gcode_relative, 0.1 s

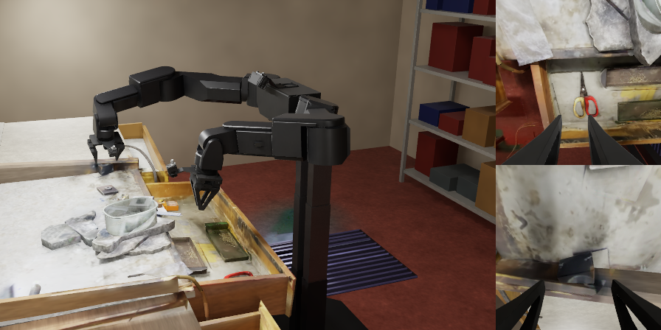R 673 -308 76, 3 -28 -96, 99 10 0, 70. L 508 331 139, 20 -1 -98, -8 -100 0, 27. Base. Camera 876 1630 739, -34 -88 -34, -93 36 0

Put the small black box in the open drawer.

T1 G91 G1 X1.2 Y1.1 Z-1.5 A0.4 B-0.3 C0.0 S69.9
T2 G91 G1 X-0.1 Y-0.1 Z0.3 A0.0 B0.0 C0.0 S28.5
